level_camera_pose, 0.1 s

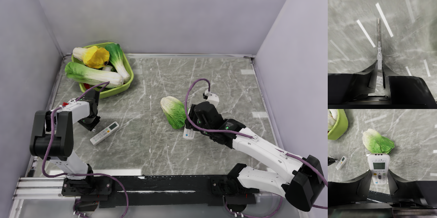R 143 810 431, -21 65 73, 95 31 0, 49. L -329 947 460, -43 89 17, 49 6 87, 14. Camera 969, 2 86 51, 100 -3 0
R536703358479565573595531500049 L418737365457589517549506587014

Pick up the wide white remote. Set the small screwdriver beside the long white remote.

R536702358478565573595531500038 L415736370457587523549502587001
